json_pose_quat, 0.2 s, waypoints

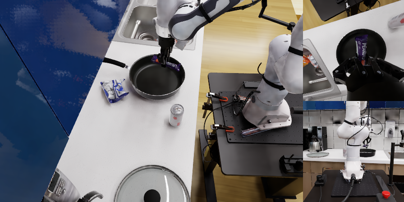R 454 -158 132, -2 3 -100, 40 92 2, 32. Camera 488 640 898, 2 -60 -80, -100 -4 0
{"arm": {"position": [0.454, -0.158, 0.132], "rotation": [0.011, -0.204, -0.979, -0.014], "gripper": 0.032}}

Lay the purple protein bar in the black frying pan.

{"arm": {"position": [0.477, -0.192, 0.045], "rotation": [0.001, -0.192, -0.981, 0.000], "gripper": 0.000}}
